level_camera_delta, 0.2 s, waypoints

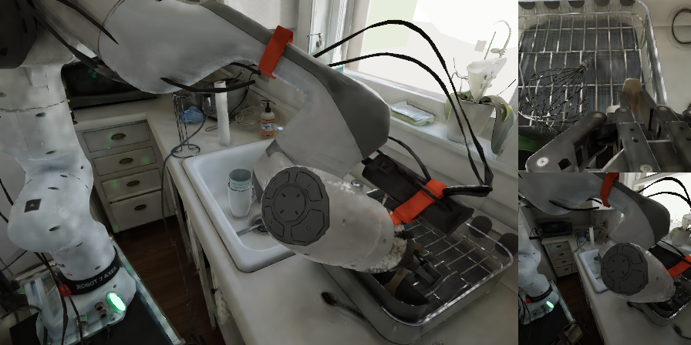R 259 376 317, 67 64 37, 46 4 -89, 17. Camera 589, 0 55 84, 100 0 0

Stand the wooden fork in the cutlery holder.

R492512500500500500483
